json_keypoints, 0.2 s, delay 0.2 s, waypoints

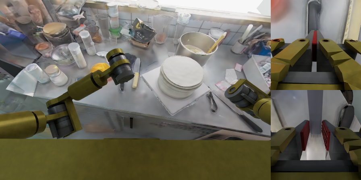R 312 -748 94, -16 -13 -98, -69 73 2, 21. L 505 66 56, 37 1 -93, 4 -100 0, 0. Base. Head 0 57. Camera 60 0 657, 54 -2 -84, 0 -100 3
{"right": {"points": [332.0, -732.1, 211.4, 326.7, -763.1, 93.8, 298.3, -733.0, 94.4]}, "left": {"points": [461.0, 64.6, 167.3, 505.8, 56.2, 55.8, 505.1, 76.1, 55.8]}, "base": [0.0, 0.0, 0.000], "head": [0.000, 0.999]}

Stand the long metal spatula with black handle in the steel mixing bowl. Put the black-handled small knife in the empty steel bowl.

{"right": {"points": [331.8, -731.7, 214.9, 319.9, -755.5, 97.5, 306.2, -741.0, 97.6]}, "left": {"points": [463.8, 66.3, 171.2, 508.6, 57.8, 59.7, 507.9, 77.8, 59.7]}, "head": [0.000, 0.995]}
